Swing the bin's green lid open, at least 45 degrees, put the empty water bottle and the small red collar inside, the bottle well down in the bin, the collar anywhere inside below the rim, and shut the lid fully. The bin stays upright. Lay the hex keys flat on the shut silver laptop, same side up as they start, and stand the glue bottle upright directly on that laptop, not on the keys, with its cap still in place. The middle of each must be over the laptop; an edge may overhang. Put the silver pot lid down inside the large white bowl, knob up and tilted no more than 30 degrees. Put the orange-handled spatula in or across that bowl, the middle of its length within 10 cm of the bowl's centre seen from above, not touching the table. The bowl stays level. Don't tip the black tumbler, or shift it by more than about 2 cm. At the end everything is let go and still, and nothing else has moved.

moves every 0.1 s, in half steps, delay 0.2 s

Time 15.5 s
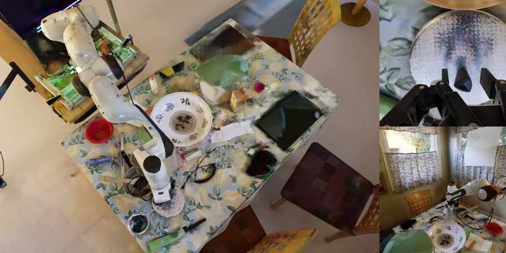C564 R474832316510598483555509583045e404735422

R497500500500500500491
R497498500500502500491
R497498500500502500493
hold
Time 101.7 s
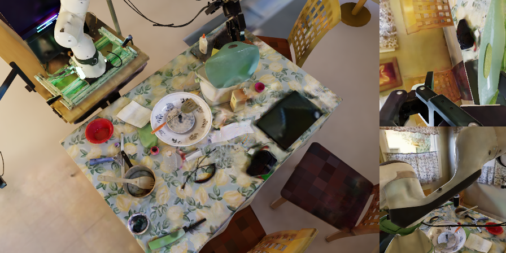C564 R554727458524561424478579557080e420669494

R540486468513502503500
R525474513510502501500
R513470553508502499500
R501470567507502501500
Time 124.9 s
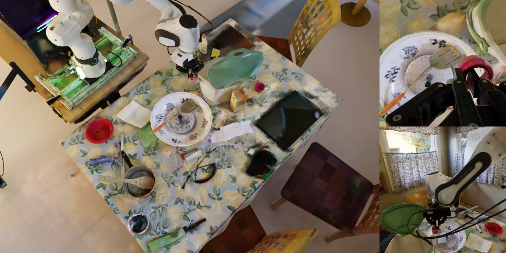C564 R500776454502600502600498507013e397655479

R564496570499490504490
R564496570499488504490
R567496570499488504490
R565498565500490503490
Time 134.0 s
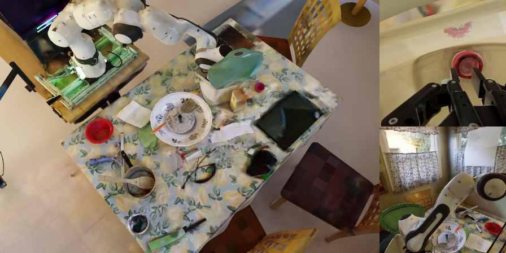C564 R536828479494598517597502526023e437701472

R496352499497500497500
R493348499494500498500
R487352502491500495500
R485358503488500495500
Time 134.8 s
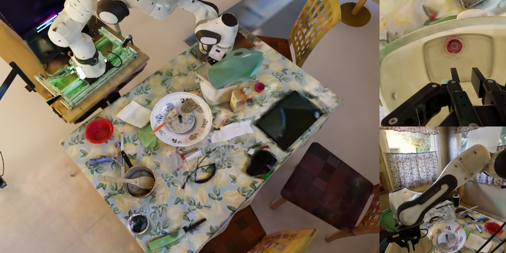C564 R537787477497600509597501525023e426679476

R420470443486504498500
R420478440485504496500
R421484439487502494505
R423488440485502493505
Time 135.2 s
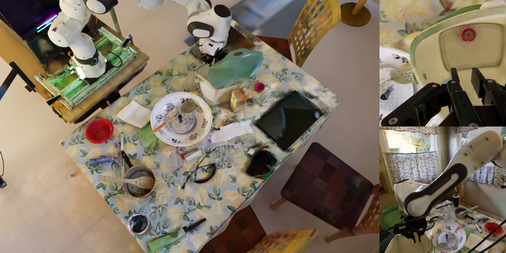C564 R527779471496600502597503523023e418669478

R423490440485500493508
R425490440484500491500
R427490441482498490507
R428492439483496489500
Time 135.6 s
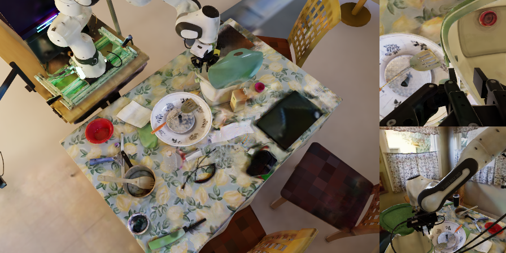C564 R517777463497600497598504520028e410663478

R431494439482494487508
R432498438480492486505
R436500433480490486508
R440502431480490486500
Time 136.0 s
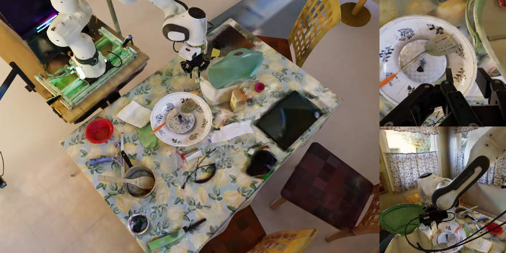C564 R504775452500599488598503519038e400656480

R449502428482490487507
R455500426483492489500
R462500424485492490507
R468502420486494491500
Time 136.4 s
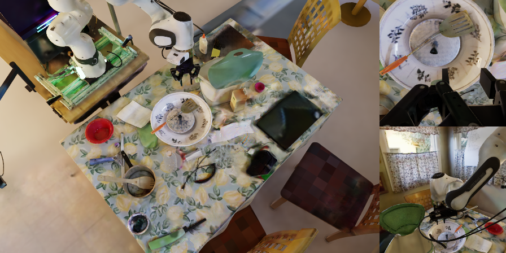C564 R496776442504598480598501521045e393653481

R476502417488494492507
R480504415491494492500
R486504415491494492500
R488504412491494495500
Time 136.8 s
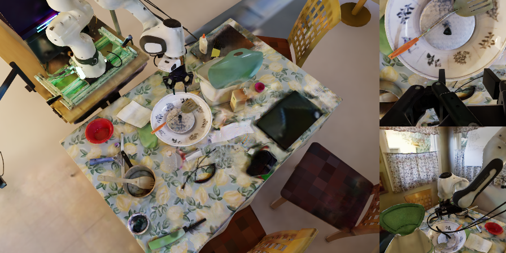C564 R487776428506596473598499520054e389652480

R491504411491492495500
R494506411490492497500
R497510408490492497500
R498512407491492498500
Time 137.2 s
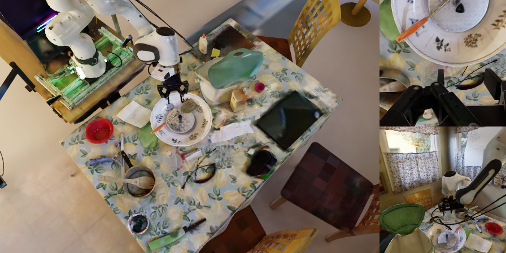C564 R482776415507595469598498518055e388652478

R502514405491492498500
R506512400488492498500
R508512397488492498500
R507512396488492498500
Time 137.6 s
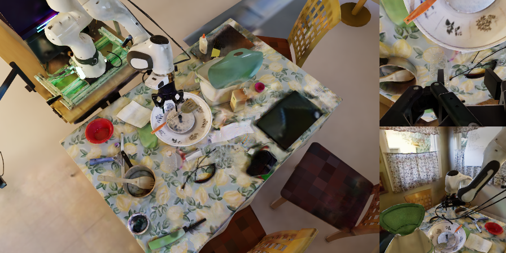C564 R477776402507594465599499516055e388653475

R508512394487490500500
R508512394487490500500
R508516394487490500500
R511520394487490500500
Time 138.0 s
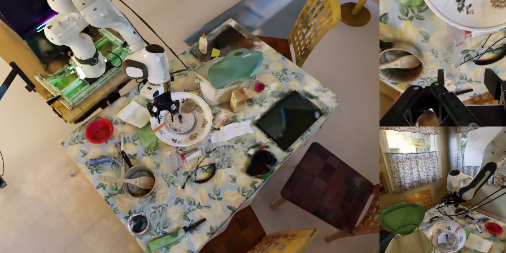C564 R473776388506592461599499514055e389654471

R517520420490490499500
R522526427492490501500
R524530434493490499500
R524532434493490499500
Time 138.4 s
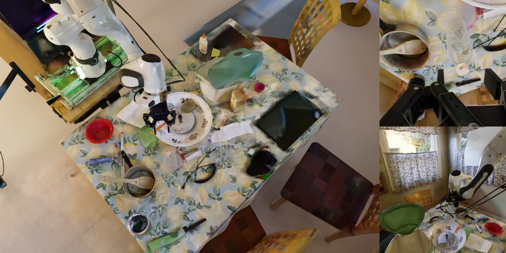C564 R469777376506590457599500513055e391656467

R525528445493488499500
R527530452494488500500
R529530459496488499500
R531530463496490499500
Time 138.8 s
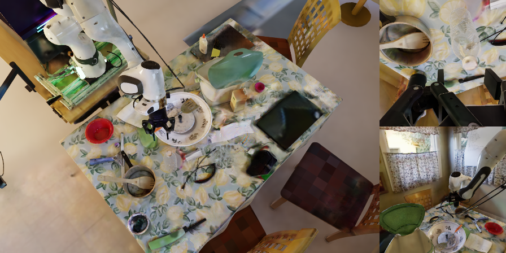C564 R469779370505589455599501513055e394658464

R530530465496490499500
R528530466496490499500
R528528466496490499500
R528528466496490499500
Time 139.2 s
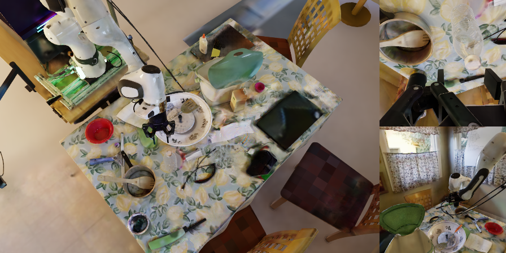C564 R469782367505589454599501513055e396660461

R529526469496490499500
R528522474497490497500
R529518478497490497500
R528516482497490497500
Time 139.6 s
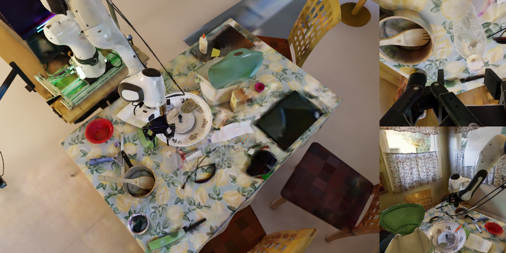C564 R469784364505589454599502513055e397662460

R527514484497490497500
R529514485497490497500
R527514484497490497500
R522514487498492499500
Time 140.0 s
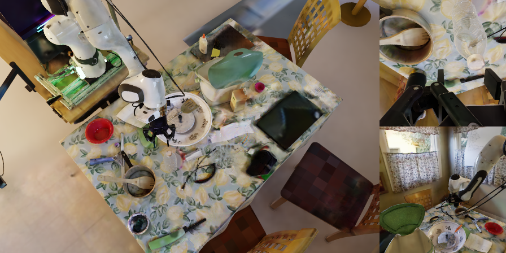C564 R469784364505588454599501513055e398662459

R518512491
R511506496
R506500500
R502496501
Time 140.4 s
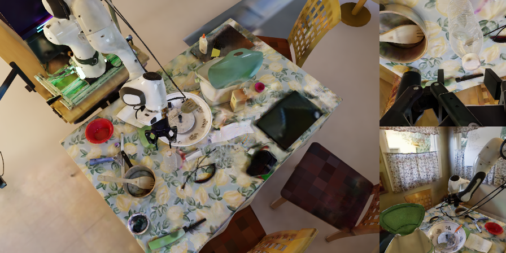C564 R472786362507588453599500516055e399664457

R497494503
R496496502
R495496503
R496496505
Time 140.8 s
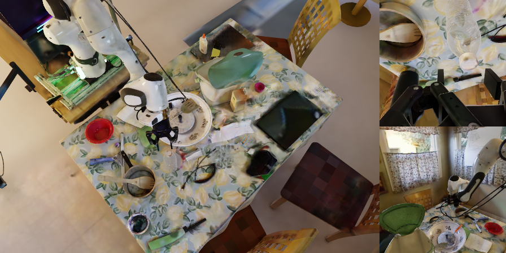C564 R473787362508588453598500517055e400665456

R496496505
R496496505
R496496505
R496496505
R496498505
R496500505
R496500505
R495502506
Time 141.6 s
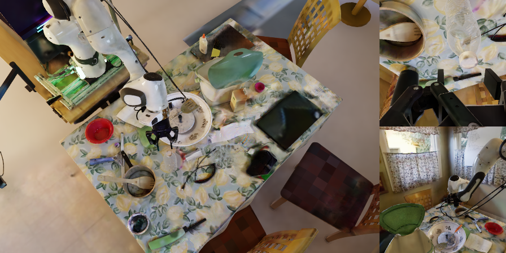C564 R473786361508588453598500518055e399665457

R496502505
R496500505
hold
hold
hold
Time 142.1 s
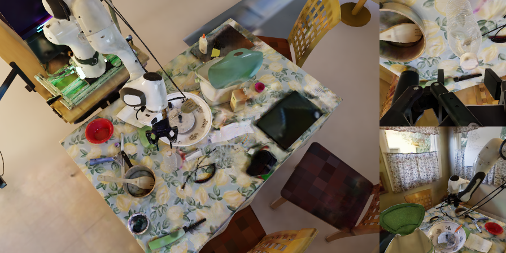C564 R472786362508588453598500518055e399664457

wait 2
R510520498
R518536494500498500500
R519548487
R521556478
R526554469
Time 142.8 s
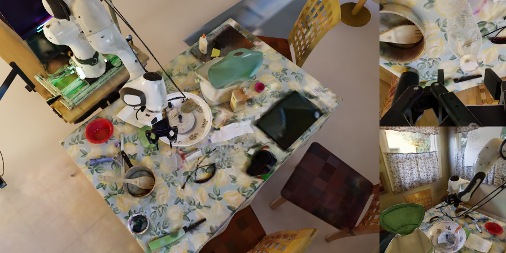C564 R472787363508588454598501518055e400665456

R527548462
R525536464495498496492
R523524467495500496492
R520516473495500496493
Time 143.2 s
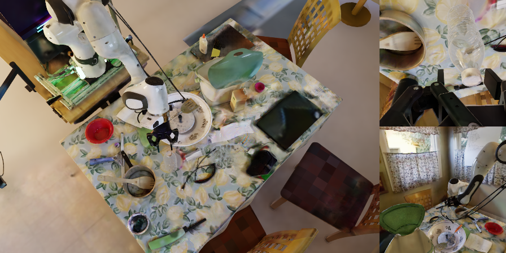C564 R472794362507589455598502518054e402668454

R519510474
R518508476
R517510477
R514510480
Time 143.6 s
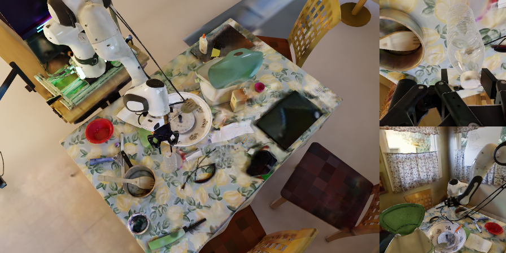C564 R473795361507589455598502519047e403669453

R512510486
R508506494
R504500498
R502496501499500502494
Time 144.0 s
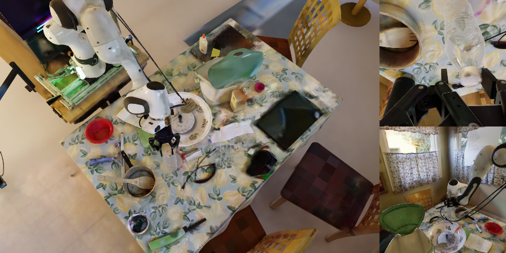C564 R475796358508588453598501519047e405671452

R500494503500500500494
R497496503
R496498505
R495498503
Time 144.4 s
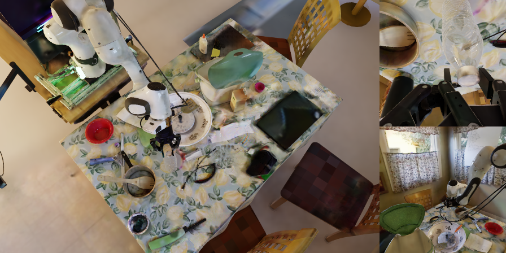C564 R476796358509588453598500519040e405672451

R496498505
R496498505
R496498505
R496498505
R496498505
R496498505
R496498505
R496498505
R496498505
R496498505
R497500503
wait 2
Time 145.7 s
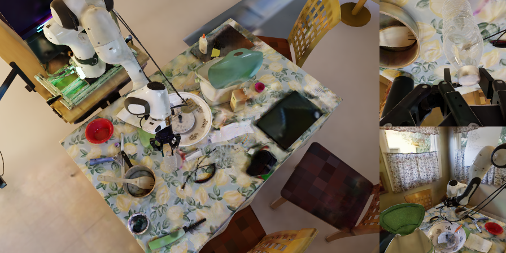C564 R475796358509588453598500519040e405671452

hold
R500500500500500500460
R500500500500500500460
R500500500500500500461
